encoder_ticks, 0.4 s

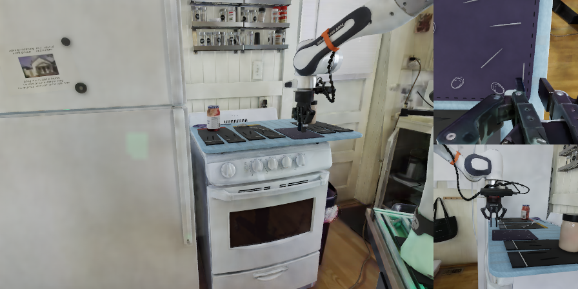R joints -10 -7 -35 -127 -5 120 -76, 366 357 90, 0 0 -100, -84 -55 0, 22. Camera -641 331 311, 88 37 -28, 38 -92 -4
1930,1968,1655,608,1996,3417,1179,22

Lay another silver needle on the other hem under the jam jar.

1936,1976,1649,616,1995,3415,1180,22
